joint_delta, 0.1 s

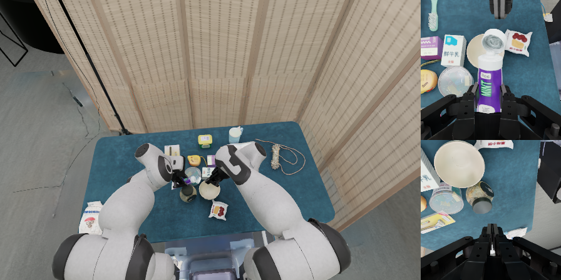R joints -10 -17 28 -149 61 125 37, 384 -6 245, -4 63 -78, -96 20 21, 2. L joints 2 -17 -12 -152 -41 134 66, 401 113 216, 2 -42 -91, -100 2 -3, 27. Camera -85 -2 1257, 57 -1 -82, -2 -100 0

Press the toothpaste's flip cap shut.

R501501501502502501502499 L500500500500500500500473
